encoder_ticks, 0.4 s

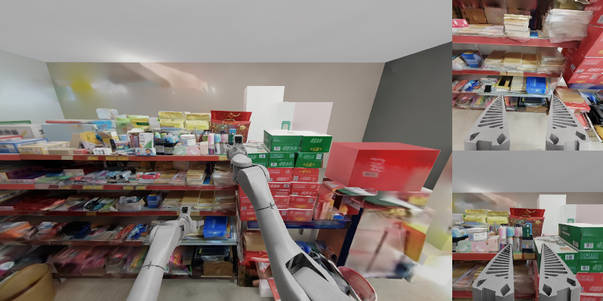R joints -44 11 -23 -112 1 -49 -27, 638 -31 145, 100 0 0, 0 -100 0, 75. L joints 67 -1 -1 -101 -1 54 1, 535 229 -324, 77 0 -64, 2 -100 3, 118. Base. Camera -119 23 335, 96 0 -28, 0 -100 0
1547,2172,1782,779,2065,1485,1746,75,2807,2037,2037,898,2036,2660,2058,118,0,0,2048

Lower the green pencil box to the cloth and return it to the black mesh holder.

1547,2172,1782,779,2065,1485,1746,75,2807,2037,2037,898,2036,2660,2058,118,20,0,2048
